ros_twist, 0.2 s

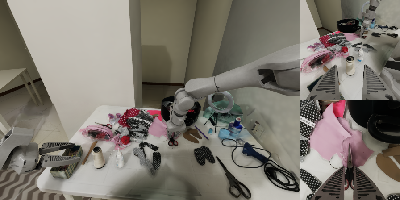R 437 -112 30, 24 3 -97, 11 -99 0, 24. L 209 349 171, 53 -63 -57, -76 -65 0, 79. Base. Camera -119 28 616, 87 0 -50, 1 -100 1

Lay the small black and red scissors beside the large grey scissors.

right_twist: {linear: {x: -0.046, y: -0.014, z: 0.088}, angular: {x: 0.00, y: 0.02, z: 0.01}}
right_gripper: {position: 0.000}
left_twist: {linear: {x: 0.000, y: 0.000, z: 0.000}, angular: {x: 0.00, y: 0.00, z: 0.00}}
left_gripper: {position: 0.080}
cmd_vel: {linear: {x: 0.000, y: 0.000}, angular: {z: 0.00}}
